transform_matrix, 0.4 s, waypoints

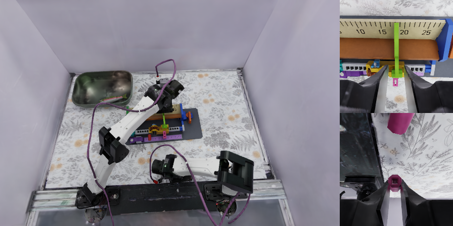R 77 -138 39, 1 -25 -97, 100 6 0, 18. L 376 -20 171, 51 5 -86, 7 -100 -2, 25. Camera -81 -27 966, 48 -3 -88, -4 -100 1
right matrix: -0.057 0.998 0.013 0.077 0.965 0.058 -0.255 -0.138 -0.255 -0.002 -0.967 0.039; gripper: 0.018
left matrix: 0.860 0.068 0.506 0.376 0.051 -0.998 0.048 -0.020 0.508 -0.015 -0.861 0.171; gripper: 0.025

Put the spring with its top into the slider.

right matrix: -0.056 0.998 0.016 0.077 0.967 0.058 -0.248 -0.137 -0.248 0.002 -0.969 0.045; gripper: 0.000
left matrix: 0.857 0.060 0.511 0.376 0.047 -0.998 0.039 -0.021 0.512 -0.009 -0.859 0.171; gripper: 0.026
